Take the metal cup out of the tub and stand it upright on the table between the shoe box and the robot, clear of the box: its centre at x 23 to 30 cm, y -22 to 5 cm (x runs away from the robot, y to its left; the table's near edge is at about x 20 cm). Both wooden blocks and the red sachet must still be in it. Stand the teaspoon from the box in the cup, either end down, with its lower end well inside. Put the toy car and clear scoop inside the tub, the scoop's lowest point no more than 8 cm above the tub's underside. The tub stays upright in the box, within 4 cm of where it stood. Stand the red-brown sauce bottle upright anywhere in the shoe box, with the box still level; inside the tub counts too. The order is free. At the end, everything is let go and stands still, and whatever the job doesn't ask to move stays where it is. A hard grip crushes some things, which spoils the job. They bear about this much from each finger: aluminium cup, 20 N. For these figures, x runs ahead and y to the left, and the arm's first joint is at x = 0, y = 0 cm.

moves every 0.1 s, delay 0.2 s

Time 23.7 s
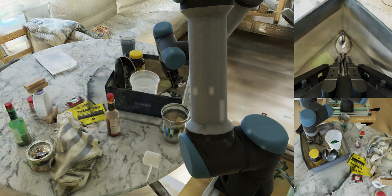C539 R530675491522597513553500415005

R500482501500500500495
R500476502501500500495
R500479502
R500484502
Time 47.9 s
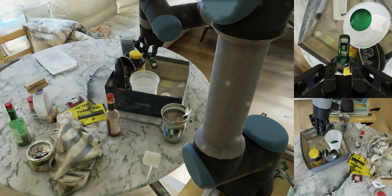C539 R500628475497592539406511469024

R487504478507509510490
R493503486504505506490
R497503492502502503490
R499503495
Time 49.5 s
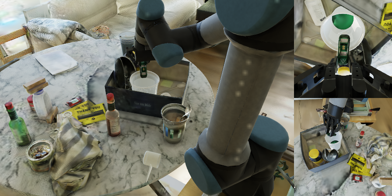C539 R495632468490586550402500481024

R501578498
R502569496
R503550496
R502531497
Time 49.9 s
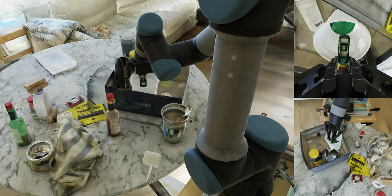C539 R495648468490586550402500481024

R502516498
R501508499
R501504500
R501502500
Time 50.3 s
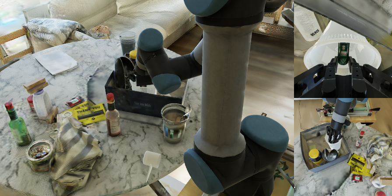C539 R495654467490586550402500481024

hold
hold
R500500500500500500514
R500500500500500500506
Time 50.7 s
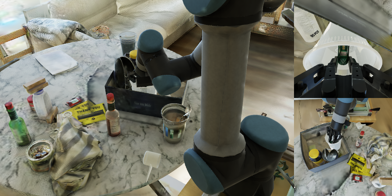C539 R495654467490586549402500481024

R500500501500501500506
R500500501500501500506
R500494501
R500487500
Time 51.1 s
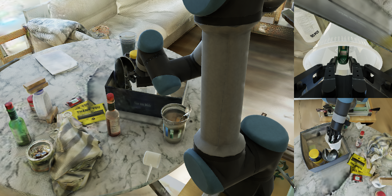C539 R495654467491586549402500481032

R500481500
R500476501
R499476501
R499475501
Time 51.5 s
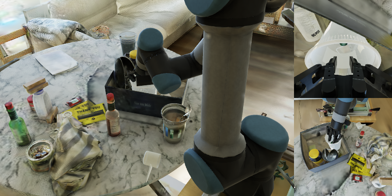C539 R495652467491587549402500482030

R499475501
R499474501
R499473501
R499474501
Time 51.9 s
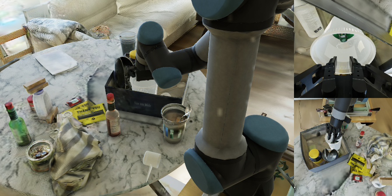C539 R495647467491587549402500482030

R499474501500500500490
R499474501500500500490
R499479501500500500490
R499484501
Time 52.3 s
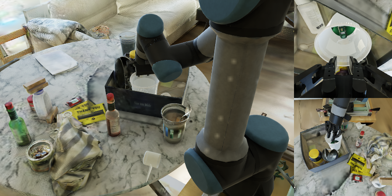C539 R495641467491587549402500482026

R499489501
R499493501
R499495500
R499496500
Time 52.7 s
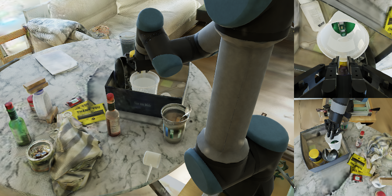C539 R495638467491587549402500482020

R500497500
hold
hold
hold
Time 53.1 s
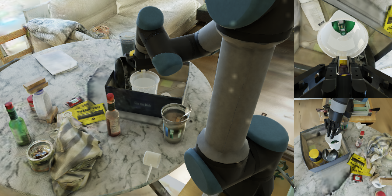C539 R495637467491587549402500482020

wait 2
R499501498500498499500
R497501491500494497500
R494501481499488493500
R491501469498480489500
R488500456498473484500
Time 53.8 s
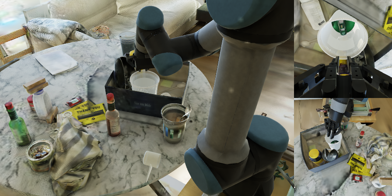C539 R494637465491587549403502478020

R487500443497465480500
R487500433497458476500
R489500424496452473500
R492500418496448471500
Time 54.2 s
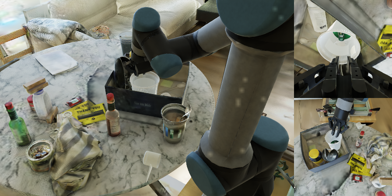C539 R492636456492589545411514457020

R496500414496444470500
R501500412496442469500
R506500413496441469500
R511501416496442470500
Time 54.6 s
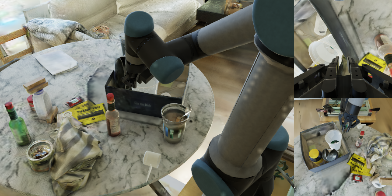C539 R490636433495592539449531420020

R515501421496444471500
R518502427497447473500
R519502436497452476500
R519502445497458479500
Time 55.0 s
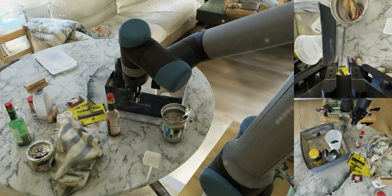C539 R492636414500593536499536407020

R517502456498466483500
R514502468498475487500
R510502480499484492500
R506502488499491495500
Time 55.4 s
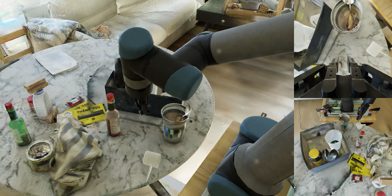C539 R496636404503594535530532410020

R504502494499495497500
R503502496499498498500
R502502498
R502502498
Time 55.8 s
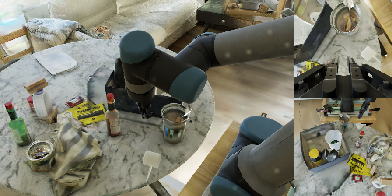C539 R497636401504594534538530413020

R501502499
hold
R498509493500494498500
R492529476499481491500
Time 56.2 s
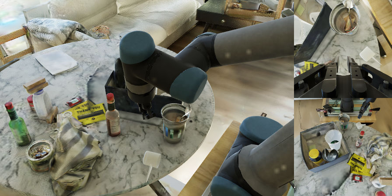C539 R498636401504594534538530413020

R488555451498463482500
R490579426498446474500
R498593409499434468500
R503575425500446474500
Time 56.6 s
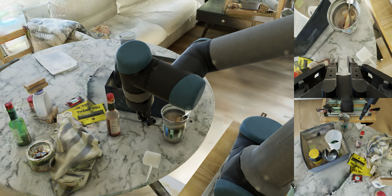C539 R495647391507594534563522426020

R512570429500448475500
R515554445501459480500
R513537462501471486500
R509523476501482491500
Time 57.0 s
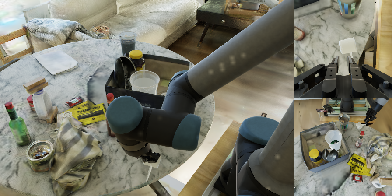C539 R496663375511592538590507457020

R505513487501490495500
R502506494500495498500
R501503498
hold
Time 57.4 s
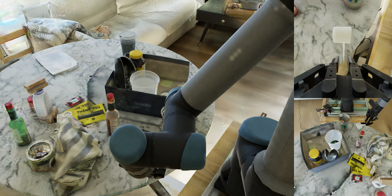C539 R499669369512591540596500472020

hold
hold
hold
hold
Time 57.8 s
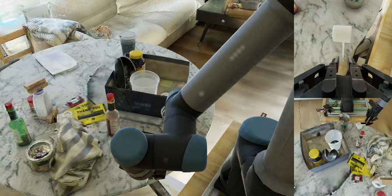C539 R499669369511591540596500473020

R500506503
R502517508500502500500
R503523511
R503520509
R503515507
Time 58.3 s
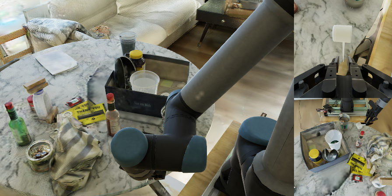C539 R499671370512591540596500472020

R502508504
R501504503
R501502502
hold
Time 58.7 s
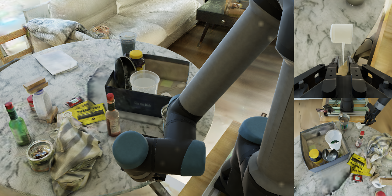C539 R500675371512591540596500472020

R500500501500500500480
R500499501500500500480
R500499500500500500480
hold
